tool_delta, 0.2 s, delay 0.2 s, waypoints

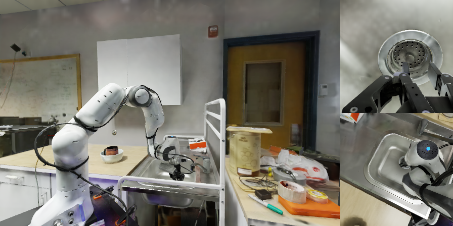R 48 534 926, 11 99 10, -71 0 70, 34. Camera 428, 0 4 100, 100 1 0

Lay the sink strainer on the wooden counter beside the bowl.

R497496529500500500501
